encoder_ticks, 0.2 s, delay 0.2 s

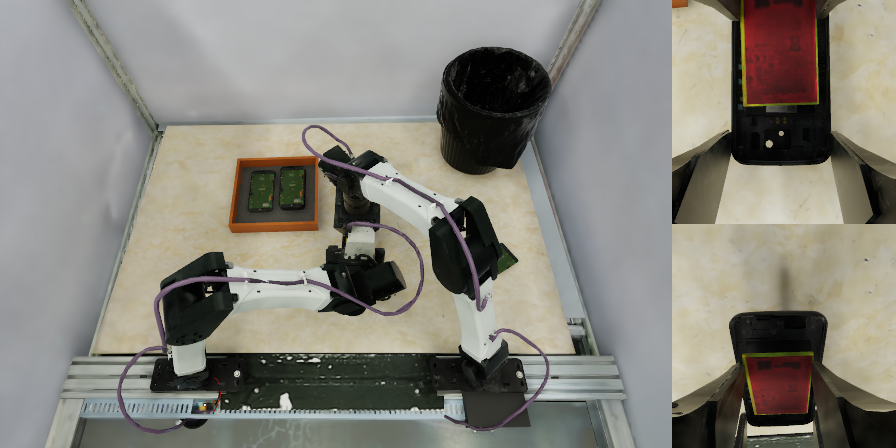R joints 40 117 99 -62 10 42, 318 -51 99, 21 -2 -98, -6 -100 1, 49. L joints -73 108 71 -29 -48 -58, 225 -46 83, 79 -4 -61, -6 -100 -2, 70. Camera -154 -39 966, 49 4 -87, 1 -100 -4
2502,3376,3174,1340,2165,2523,49,1223,3279,2854,1720,1497,1393,70

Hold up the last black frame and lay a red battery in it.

2503,3372,3147,1362,2167,2532,62,1223,3279,2854,1720,1497,1393,57
